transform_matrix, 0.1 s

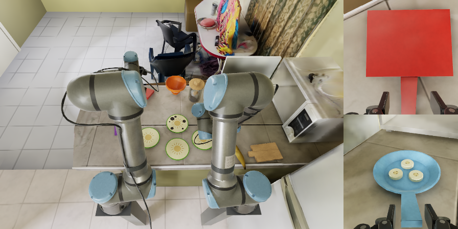R 490 -336 48, 35 -77 -53, -91 -41 0, 42. L 610 250 61, 1 0 -100, -40 -92 0, 56. Camera -191 47 997, 57 -2 -82, -1 -100 1
right matrix: 0.218 -0.912 0.348 0.490 -0.487 -0.410 -0.771 -0.336 0.846 -0.001 -0.534 0.048; gripper: 0.042
left matrix: 0.918 -0.396 0.007 0.610 -0.396 -0.918 -0.001 0.250 0.007 -0.002 -1.000 0.061; gripper: 0.056

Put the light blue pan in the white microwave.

right matrix: 0.219 -0.913 0.345 0.492 -0.488 -0.409 -0.771 -0.338 0.845 0.001 -0.535 0.046
left matrix: 0.918 -0.396 0.008 0.610 -0.396 -0.918 -0.001 0.250 0.008 -0.002 -1.000 0.061
